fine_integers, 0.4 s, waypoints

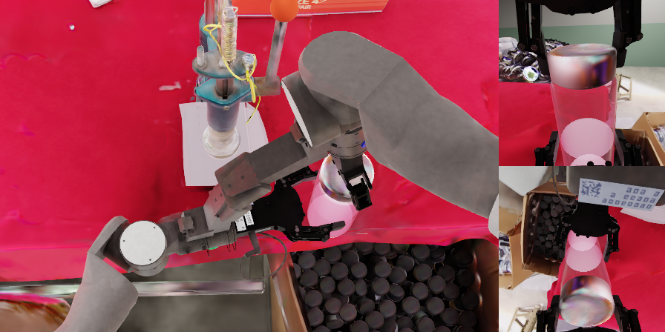R 434 -11 202, 12 -22 -97, 78 62 -4, 66. L 427 -5 102, 53 -85 0, -85 -53 0, 70. Camera 134 71 943, 34 5 -94, 31 -95 6
43427,-1050,20174,12668,26364,-2212,6551,42674,-525,10159,16125,-8869,16081,6968

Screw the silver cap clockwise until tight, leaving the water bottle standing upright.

43383,-981,20387,12668,26364,-2212,7020,42675,-527,10171,16130,-8874,16076,2846
